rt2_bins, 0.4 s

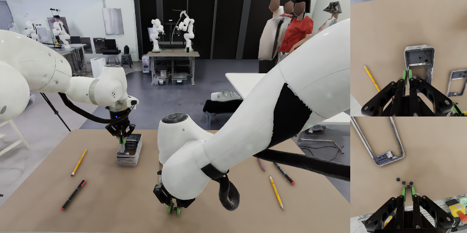R 332 -2 14, 0 0 -100, -22 -97 0, 16. L 649 245 67, 1 2 -100, -1 -100 -2, 5. Camera -104 -9 585, 89 1 -46, 1 -100 0

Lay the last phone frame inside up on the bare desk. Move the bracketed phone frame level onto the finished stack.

0 128 128 127 127 129 128 255 128 128 127 129 128 128 198
